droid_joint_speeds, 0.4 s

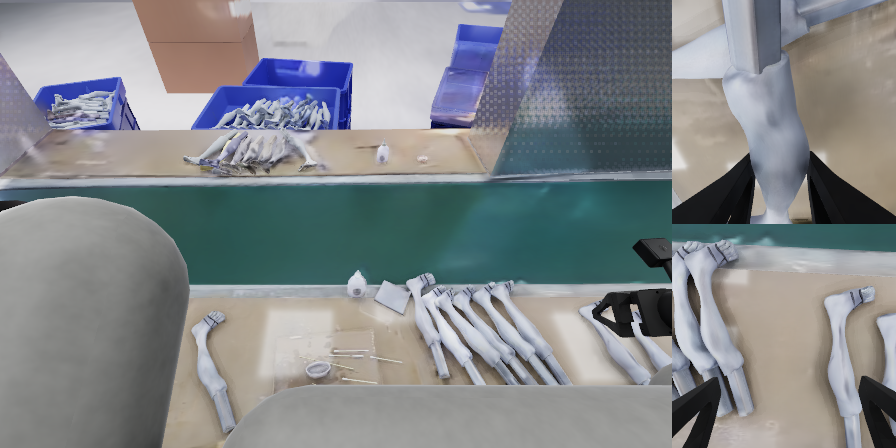R joints 41 50 56 -138 38 75 -30, 351 -432 160, 47 3 -88, 7 -100 1, 88. L joints -17 86 -44 -80 -21 -19 -41, 324 549 76, 1 6 -100, -99 13 0, 32. Torso joints 688. Base. Camera 64 61 676, 69 0 -72, 0 -100 0

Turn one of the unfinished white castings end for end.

[0.00, 0.00, 0.00, 0.00, 0.00, 0.00, 0.00, 0.01, -0.13, 0.00, -0.14, -0.16, 1.08, 1.23, -0.20, 1.00, 0.000, 0.000, 0.000, 0.000]
